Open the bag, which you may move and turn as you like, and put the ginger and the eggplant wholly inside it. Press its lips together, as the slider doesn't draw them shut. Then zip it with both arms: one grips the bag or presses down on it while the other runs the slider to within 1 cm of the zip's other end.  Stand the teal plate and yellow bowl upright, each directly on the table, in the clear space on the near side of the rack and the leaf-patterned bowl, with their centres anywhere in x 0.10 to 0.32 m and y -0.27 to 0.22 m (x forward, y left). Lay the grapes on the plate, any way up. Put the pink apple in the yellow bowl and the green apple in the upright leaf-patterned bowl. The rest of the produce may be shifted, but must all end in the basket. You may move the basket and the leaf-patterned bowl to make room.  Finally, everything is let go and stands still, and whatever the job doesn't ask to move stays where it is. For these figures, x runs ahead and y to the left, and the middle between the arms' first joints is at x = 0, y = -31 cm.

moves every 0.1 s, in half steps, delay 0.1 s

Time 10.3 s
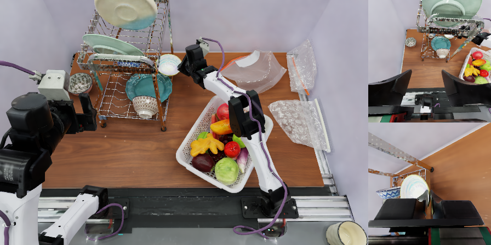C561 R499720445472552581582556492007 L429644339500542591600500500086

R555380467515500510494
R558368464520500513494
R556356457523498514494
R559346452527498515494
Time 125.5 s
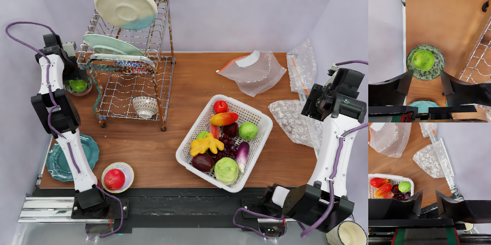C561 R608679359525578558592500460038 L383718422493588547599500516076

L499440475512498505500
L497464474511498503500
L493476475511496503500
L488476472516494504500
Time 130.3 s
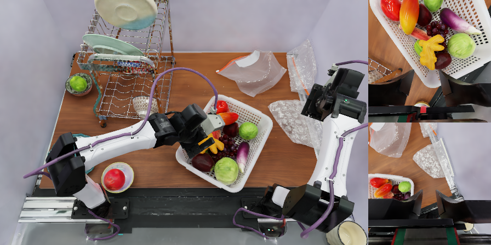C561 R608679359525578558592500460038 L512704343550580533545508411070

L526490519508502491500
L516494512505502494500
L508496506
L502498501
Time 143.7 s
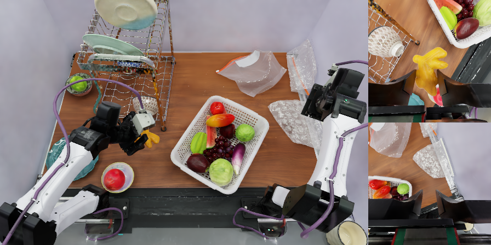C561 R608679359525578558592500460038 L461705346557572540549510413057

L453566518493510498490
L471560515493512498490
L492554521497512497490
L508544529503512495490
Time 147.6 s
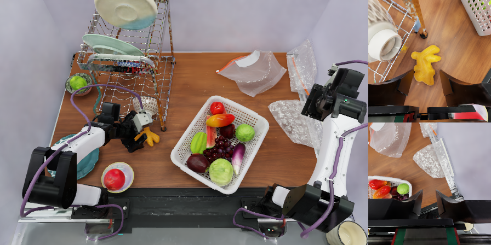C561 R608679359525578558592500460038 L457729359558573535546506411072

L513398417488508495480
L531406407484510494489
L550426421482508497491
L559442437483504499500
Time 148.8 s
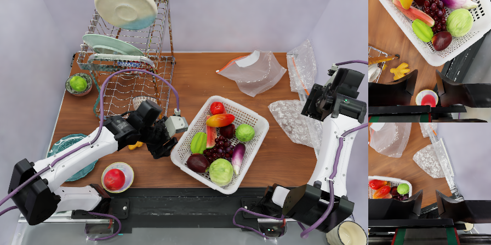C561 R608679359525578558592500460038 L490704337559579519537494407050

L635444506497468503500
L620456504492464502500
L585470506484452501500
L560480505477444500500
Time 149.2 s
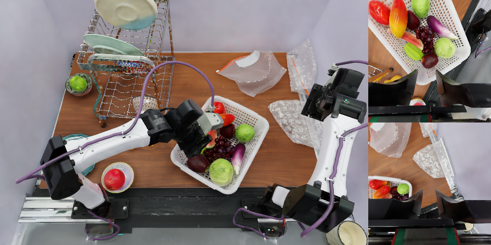C561 R608679359525578558592500460038 L516698335555581520546490412050

L546484507472436498500
L545484505472434498500
L550488500472434496500
L553492495470436496500
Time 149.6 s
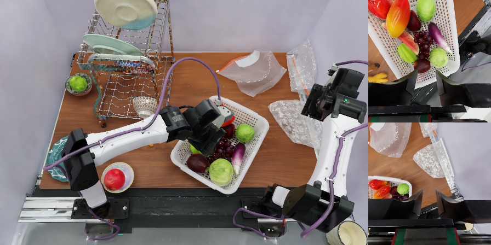C561 R608679359525578558592500460038 L523699335550584522566480427050

L553494495470434496500
L552494499470434496500
L548496501472434496495
L546498501472436496495
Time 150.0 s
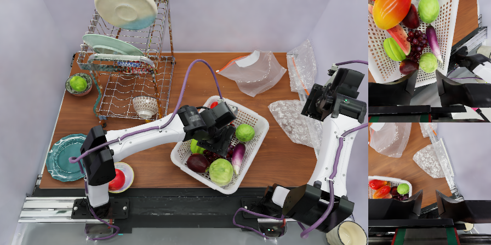C561 R608679359525578558592500460038 L533701333545587521582469452050

L544506502476442497500
L545514505479450498500
L545538512487464498500
L543558519496476499500
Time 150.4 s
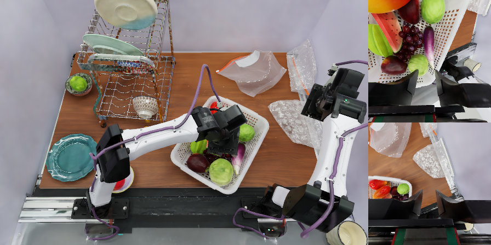C561 R608679359525578558592500460038 L540705332540589520591464479046

L531542520502486499500
L520518519505492496500
L509498516508494498500
L504488515508496498500
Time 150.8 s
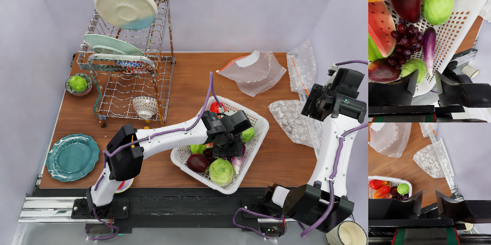C561 R608679359525578558592500460038 L545712333538590519592464486046

L500490515508496498500
L500490513506498500500
L499490511506498498500
L498490509
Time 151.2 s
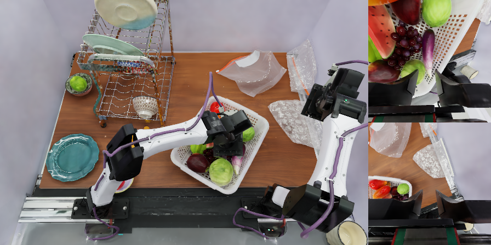C561 R608679359525578558592500460038 L545712334539590521592464486046

L500490506
L499492504
L501492502
L500492500
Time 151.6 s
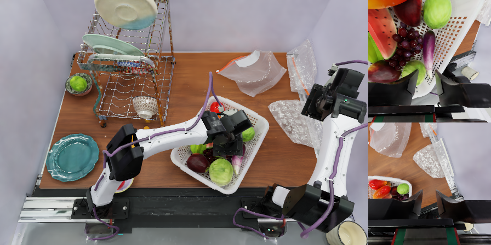C561 R608679359525578558592500460038 L545712334538590522592464487046

L500492500
L500492500
L500492500
L499492498
L499492498
L499492498
L500494500
L500496500
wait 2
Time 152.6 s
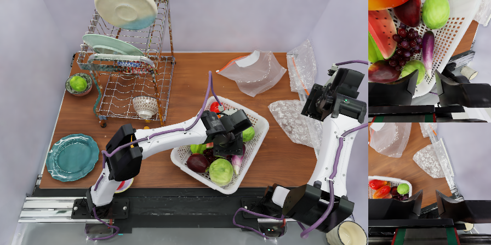C561 R608679359525578558592500460038 L545711334539589522592463486046

hold
L508518506498504501500
L514532513496508501500
L521550515497508503500
L528568517495506504500
L530580516495504506500
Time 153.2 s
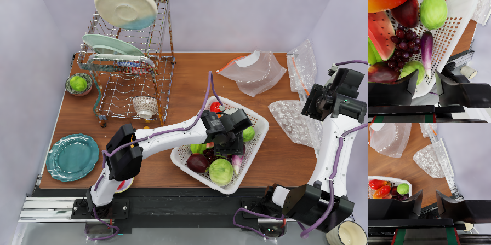C561 R608679359525578558592500460038 L546712335540589522591462485046

L529580514497504503500
L524558512
L522546512
L517550510
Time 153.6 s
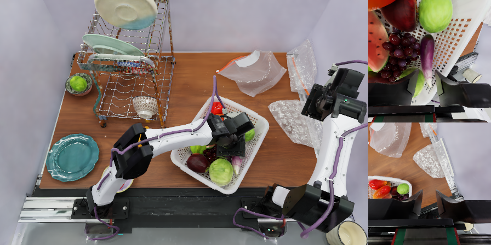C561 R608679359525578558592500460038 L549719336540589521591462484046

L514558506495502506500
L510558505496502507500
L507558504494502508500
L510550505495502506500
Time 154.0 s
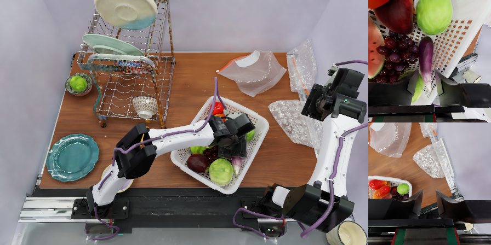C561 R608679359525578558592500460038 L551722337540589521591462484046

L514546504
L512544505
L512542505
L512540505
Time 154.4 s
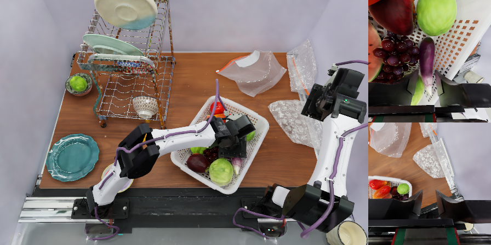C561 R608679359525578558592500460038 L552724337540589521591463484046

L511538503
L509536504
L509534504
L509532504
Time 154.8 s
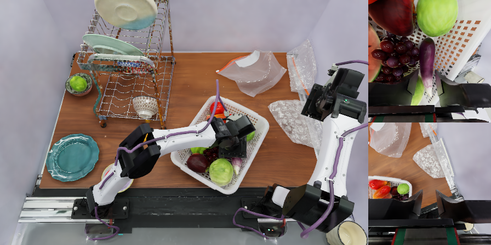C561 R608679359525578558592500460038 L552725337540589521591463484046

L509532504
L507530502
L506520498
L501516496
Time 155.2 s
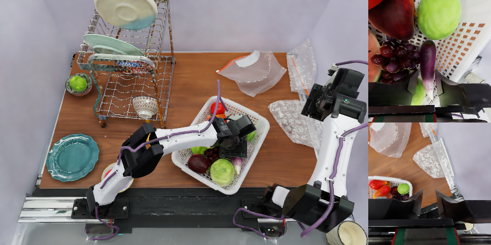C561 R608679359525578558592500460038 L553727338540589521592463484046

L499516496
L497514497
L494514495
L493514496
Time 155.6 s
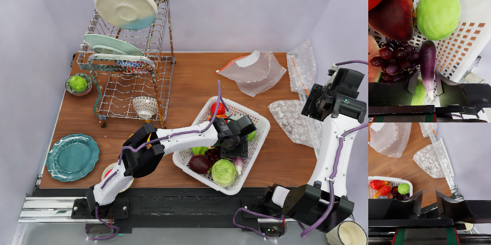C561 R608679359525578558592500460038 L554727338541589520591462484046

L491512498
L491512498
L491512498
L493510496
L493510496
L493510498
L493510498
L493510498
L493508498
L493508498
L493508498
L493508498
L493508498
L493508498
L493508498
L493508498
L493508498
L493508498
L493508498499500502460
L493508498499500502460
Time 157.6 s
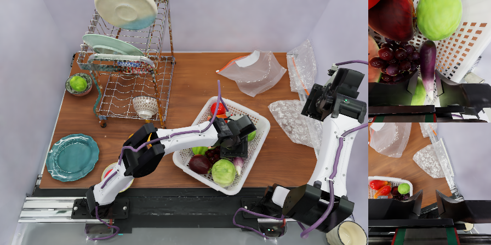C561 R608679359525578558592500460038 L554728338541589520591461484042

L489508499500500506463
L489508497500500506464
L487508498500500506464
L487508498500500506464
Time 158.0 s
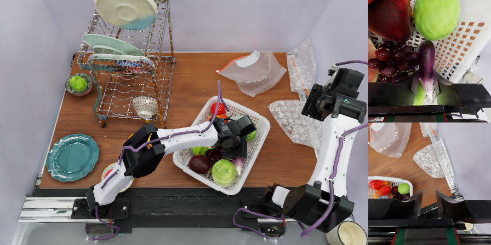C561 R608679359525578558592500460038 L555728338542589519591461484036

L487508498
L489508497
L485494498
L481478499
L480462502
L478446502
L476426505
L478406509
L483386513507498496490
L492370521514496490490
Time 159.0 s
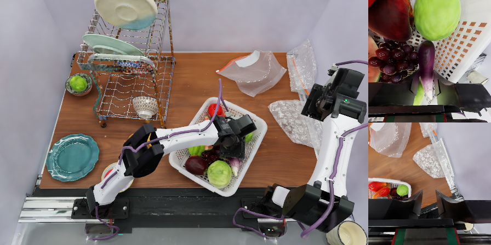C561 R608679359525578558592500460038 L550726336534593516593469483036

L500360529525496480490
L504344534536496473490
L511348532533496470490
L515356529530496468490
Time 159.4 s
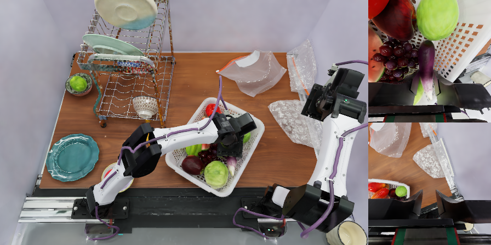C561 R608679359525578558592500460038 L547723337531593519594472482036

L519356530536498467490
L517358528540498465490
L519352530545498462490
L531352526540500459490
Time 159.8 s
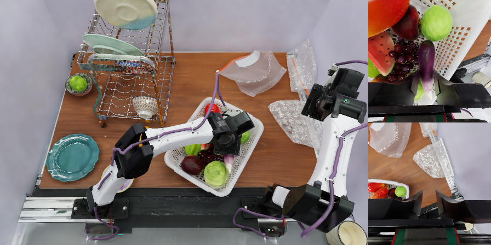C561 R608679359525578558592500460038 L543719339531591528594475479036

L539358526534498459490
L539356528535498456490
L535370525530498460490
L531374522527498463490
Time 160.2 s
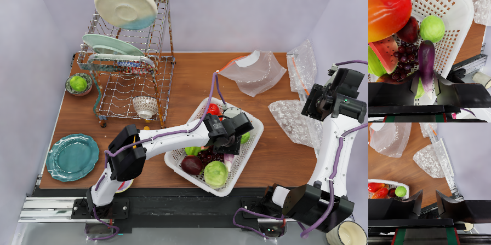C561 R608679359525578558592500460038 L543715340534587535593474475036

L537372520522498462490
L539374520520498463490
L537376518518498463490
L536376517518498461490
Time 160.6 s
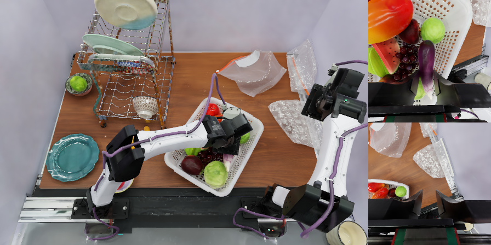C561 R608679359525578558592500460038 L543714340534586538593474474036

L536380515517498464490
L531394512514498469490
L521426508508498479490
L512464507505498488490
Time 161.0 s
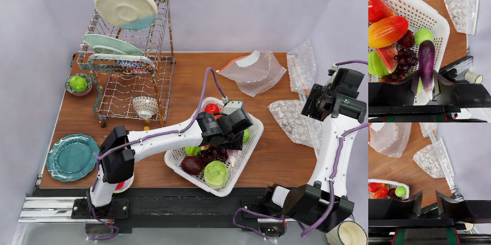C561 R608679359525578558592500460038 L547702342545578543589464472036

L502498501
L498516499
L495518497
L495518497
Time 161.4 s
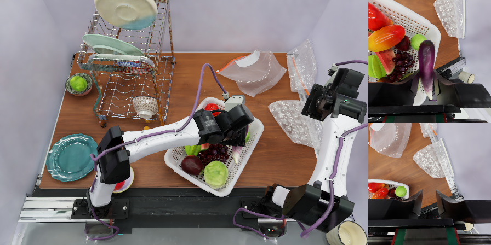C561 R608679359525578558592500460038 L548697343548575545587461472036

L495516497
L495516497
L495516497
L495516497
L497516497
L497516497
L498512499
L498512499
L498510499
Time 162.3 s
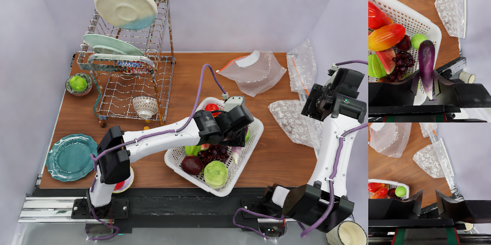C561 R608679359525578558592500460038 L548698343548575545588461472036

L499508498
L499508498
L500504500
hold
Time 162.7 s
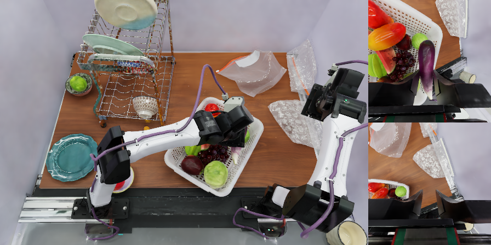C561 R608679359525578558592500460038 L548698342547576545588462472036

hold
hold
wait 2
L487496527510500514490
L471494552521496527490
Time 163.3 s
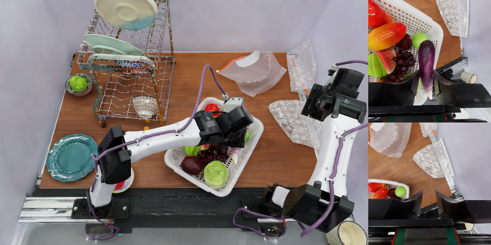C561 R608679359525578558592500460038 L548699342546577545588462472036

L458490577531494541490
L447482590537494548490
L434478601540492553490
L426478605541492555490
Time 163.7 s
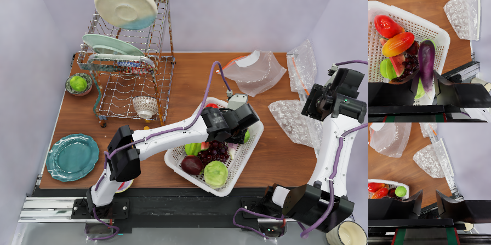C561 R608679359525578558592500460038 L545700350534578553593479471036

L422482604542492559490
L419482601542492559490
L418482599543492560490
L418478599545492560490
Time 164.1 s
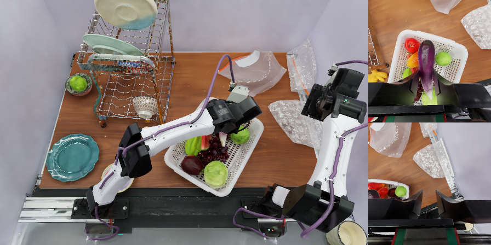C561 R608679359525578558592500460038 L538700363514573567596507473036

L410474618536486546490
L398472636530480531490
L389472653525474515490
L385478661523470508490
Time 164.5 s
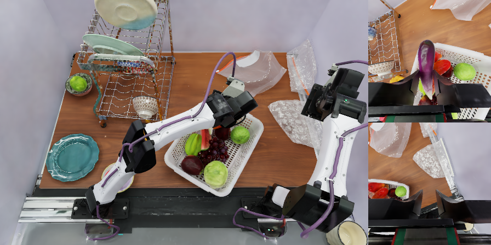C561 R608679359525578558592500460038 L525700381494563577594530482036

L387486654521472506490
L397482645520474505490
L414504625513480502490
L423534608506484505490
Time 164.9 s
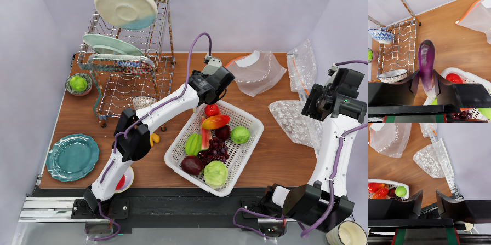C561 R608679359525578558592500460038 L509701400482559579595532497036

L444560579497490503490
L462574555489496499490
L486552531491502496490
L498530515493506498490
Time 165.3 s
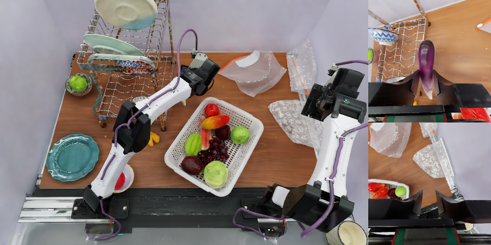C561 R608679359525578558592500460038 L499710412474560575594535504036

L504510507498506499490
L504500507
L502498506
L502500506
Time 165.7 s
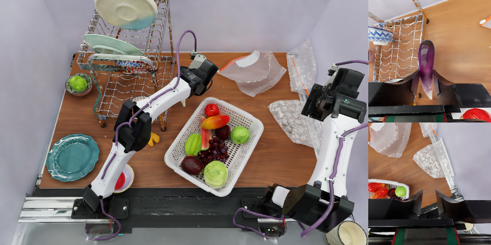C561 R608679359525578558592500460038 L499713413476562575594534502036

L499500504
L499498504
L497498503
L497496503
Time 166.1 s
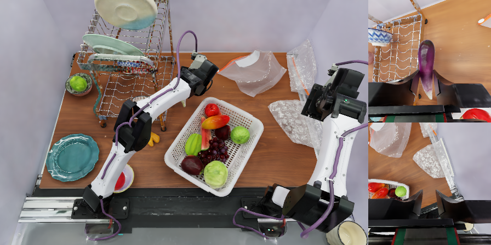C561 R608679359525578558592500460038 L500713413477562575594534501036

L497496503
L496496501
L498496501
L498496501
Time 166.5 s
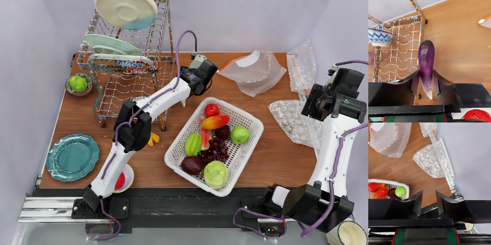C561 R608679359525578558592500460038 L499713413477562575594534501036

L500496500
L500496500
L499524498495498497490
L499552496491498498490
L499574496487498498490
L501588496485498498490
L503588495487498498490
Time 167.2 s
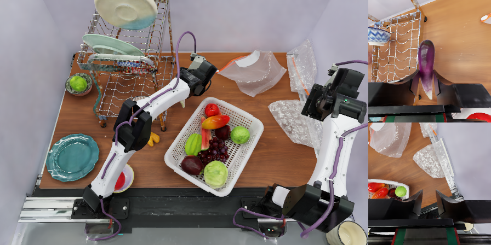C561 R608679359525578558592500460038 L499717413477564573594534500036

L503576495489498497490
L505560496493498496490
L506546500496498495490
L504540501
